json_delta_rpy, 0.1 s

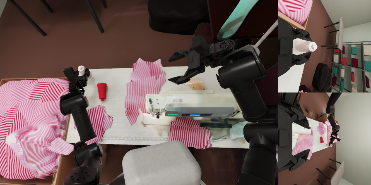R 499 -43 396, 4 82 -57, 100 -5 0, 92. L 648 510 150, 85 21 -48, 24 -97 -1, 50. Camera 150 -9 1072, 34 13 -93, 3 -99 -13

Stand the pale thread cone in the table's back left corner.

{"left": {"position": {"x": -0.3, "y": 7.4, "z": -11.8}, "rotation": {"roll": 0.0, "pitch": 0.0, "yaw": 2.0}, "grip": 0.07}}
